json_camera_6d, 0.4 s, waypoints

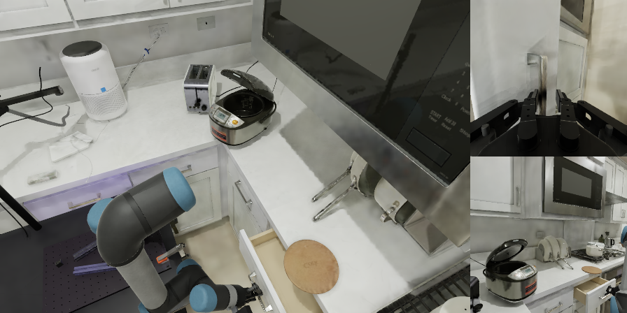R 75 521 1008, 62 33 71, -68 68 27, 29. Camera 927, 0 -70 -72
{"arm": {"position": [0.075, 0.521, 1.008], "rotation": [0.396, 0.649, -0.650, -0.679, 0.683, 0.269], "gripper": 0.029}}

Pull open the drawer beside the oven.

{"arm": {"position": [-0.015, 0.549, 0.983], "rotation": [0.391, 0.655, -0.646, -0.685, 0.676, 0.270], "gripper": 0.029}}
